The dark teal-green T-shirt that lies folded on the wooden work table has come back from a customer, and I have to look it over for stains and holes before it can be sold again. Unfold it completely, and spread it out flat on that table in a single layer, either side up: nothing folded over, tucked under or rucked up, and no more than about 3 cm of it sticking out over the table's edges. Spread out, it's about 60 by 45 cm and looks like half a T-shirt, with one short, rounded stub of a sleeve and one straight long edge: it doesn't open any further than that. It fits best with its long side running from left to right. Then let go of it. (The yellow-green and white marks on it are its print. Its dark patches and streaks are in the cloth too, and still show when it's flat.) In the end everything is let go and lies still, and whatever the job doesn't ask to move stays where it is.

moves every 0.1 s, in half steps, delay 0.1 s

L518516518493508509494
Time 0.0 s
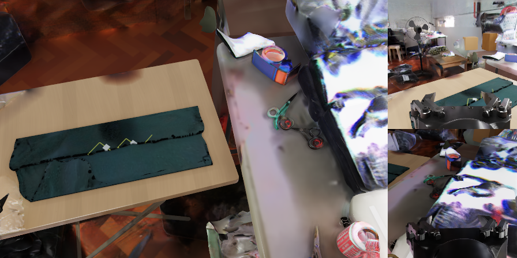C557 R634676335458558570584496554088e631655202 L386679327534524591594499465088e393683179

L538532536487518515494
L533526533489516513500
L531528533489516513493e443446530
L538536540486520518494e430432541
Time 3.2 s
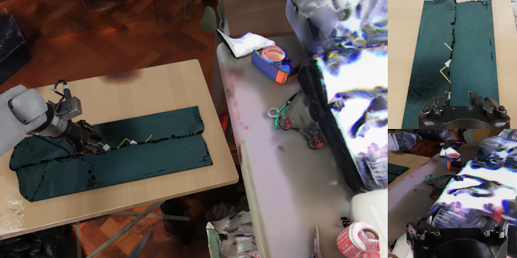C557 R634676335458558570584496554088e631655202 L434721373537591517528506404037e398601286

L507508513496504504500e516514518
L505508512496504504500
L509508511498504504500
L509508511498506504500
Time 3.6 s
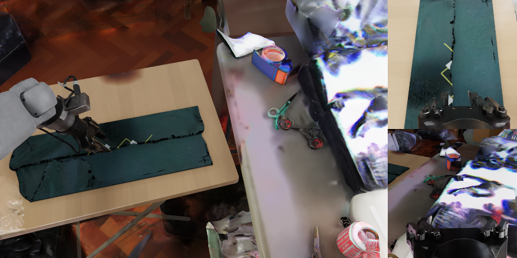C557 R634676335458558570584496554088e631655202 L435722376535593514525505403037e401603289

L507508509498504504500
L503504508
hold
hold
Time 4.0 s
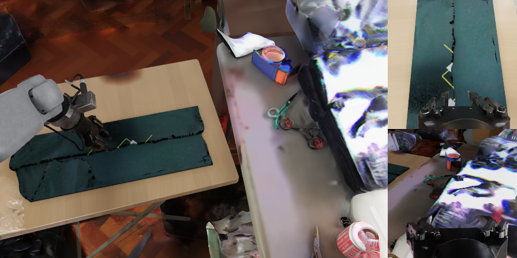C557 R634676335458558570584496554088e631655202 L436723376533593512523505403037e404604292

hold
L499516506
L499530508
L499534506
L499524506
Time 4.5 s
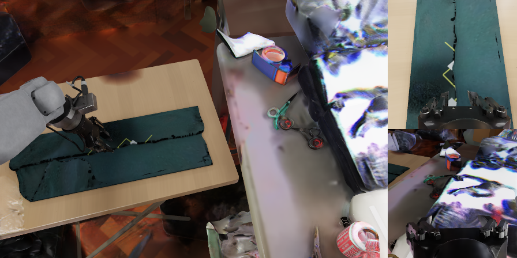C557 R634676335458558570584496554088e631655202 L436728377533594512523504403037e405607293

L501518508
L501516506
L502516504
L502514504
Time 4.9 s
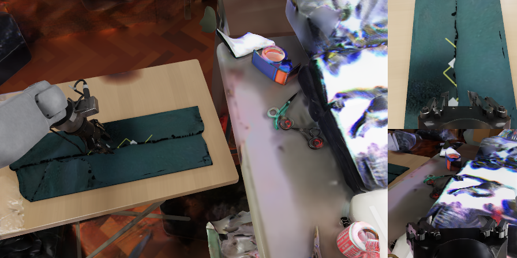C557 R634676335458558570584496554088e631655202 L435731378533594512523504403037e405610294

L502508504
L502508502
L502512500
L502510500498500500463
